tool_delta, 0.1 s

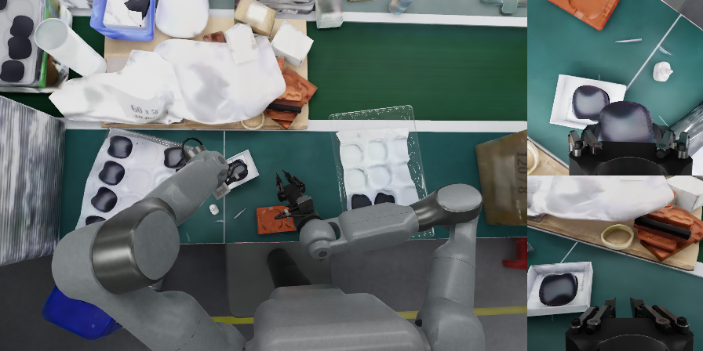R 111 1021 88, -26 73 63, 92 0 38, 23. L -108 994 70, -1 100 0, -80 -1 -60, 76. Camera 1128, 5 100 8, 100 -5 0

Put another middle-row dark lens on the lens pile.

R500500500500500500501 L505466505501500510488
